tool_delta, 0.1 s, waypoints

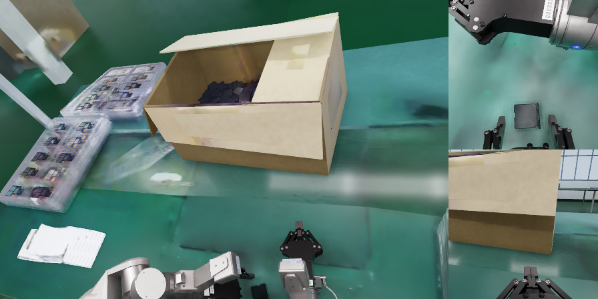R -38 662 302, 9 0 100, 100 0 -9, 0. L -178 724 184, 64 76 8, 13 0 -99, 61. Camera 759, -25 73 64, 95 32 0

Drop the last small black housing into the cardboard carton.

R500500499500500500500 L501501507500500500501
